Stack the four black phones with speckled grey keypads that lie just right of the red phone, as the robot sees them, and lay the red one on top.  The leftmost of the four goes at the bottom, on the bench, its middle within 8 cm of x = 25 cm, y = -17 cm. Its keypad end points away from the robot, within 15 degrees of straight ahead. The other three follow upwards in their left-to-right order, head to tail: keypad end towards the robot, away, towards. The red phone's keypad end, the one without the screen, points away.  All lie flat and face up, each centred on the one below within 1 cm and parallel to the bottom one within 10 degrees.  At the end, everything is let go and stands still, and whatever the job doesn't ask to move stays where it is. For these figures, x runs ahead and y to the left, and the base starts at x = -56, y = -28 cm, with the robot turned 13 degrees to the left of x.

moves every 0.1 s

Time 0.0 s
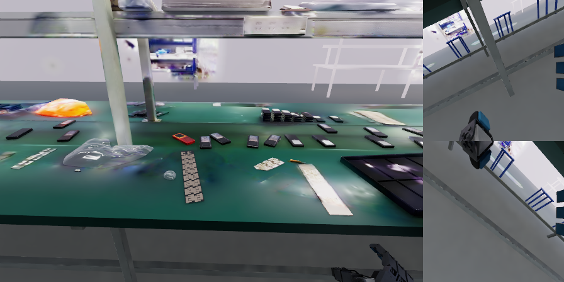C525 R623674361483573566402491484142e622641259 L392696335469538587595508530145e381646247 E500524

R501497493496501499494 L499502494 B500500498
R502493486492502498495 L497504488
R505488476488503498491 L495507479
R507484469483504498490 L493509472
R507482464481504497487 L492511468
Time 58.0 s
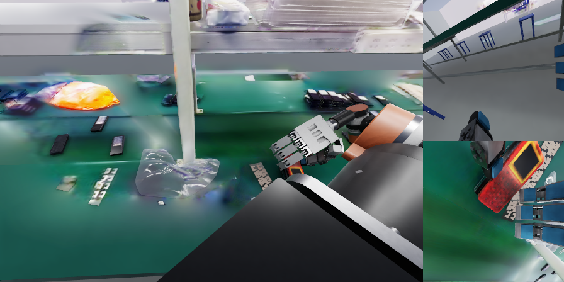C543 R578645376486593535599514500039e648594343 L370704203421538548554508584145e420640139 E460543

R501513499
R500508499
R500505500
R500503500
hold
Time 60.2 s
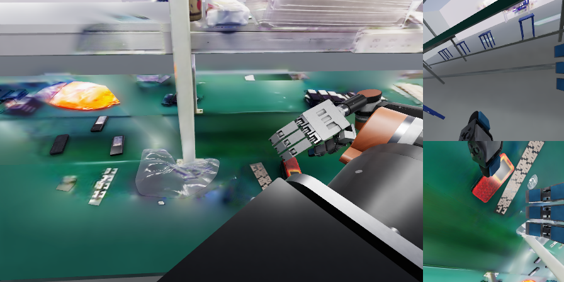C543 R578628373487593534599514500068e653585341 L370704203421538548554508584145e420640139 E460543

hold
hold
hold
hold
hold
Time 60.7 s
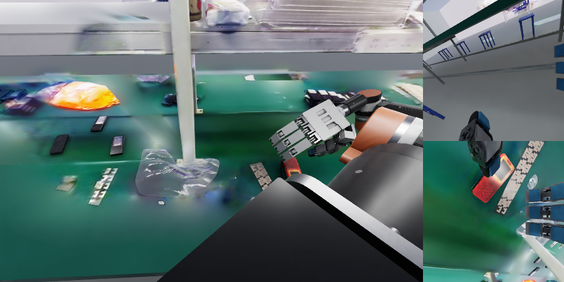C543 R578628373487593534599514500068e653585341 L370704203421538548554508584145e420640139 E460543

hold
hold
hold
hold
hold
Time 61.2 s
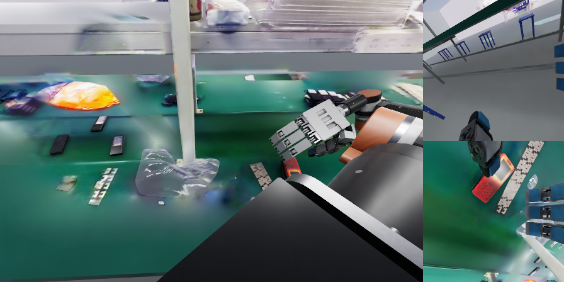C543 R578628373487593534599514500068e653585341 L370704203421538548554508584145e420640139 E460543

hold
hold
hold
hold
hold
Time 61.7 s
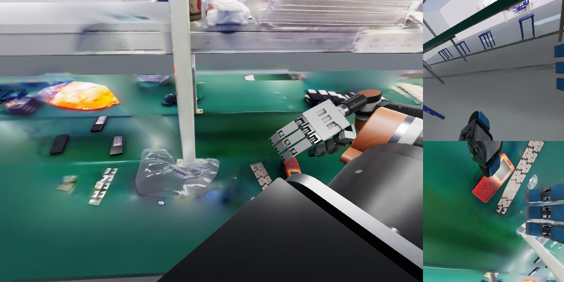C543 R578628373487593534599514500068e653585341 L370704203421538548554508584145e420640139 E460543

done
